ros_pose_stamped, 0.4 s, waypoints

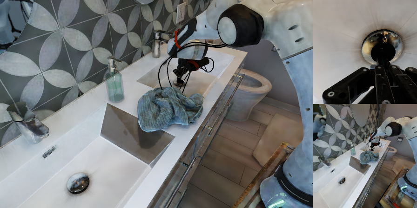R 703 -229 -100, 22 0 -98, 0 100 0, 0. Camera 61 493 518, 58 -49 -65, -64 -77 1
pose: {position: {x: 0.7026, y: -0.2291, z: -0.0995}, orientation: {x: 0.002, y: 0.994, z: -0.001, w: 0.109}}
gripper: {position: 0.0003}

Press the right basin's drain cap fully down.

pose: {position: {x: 0.6765, y: -0.2318, z: -0.0216}, orientation: {x: 0.005, y: 0.995, z: -0.004, w: 0.104}}
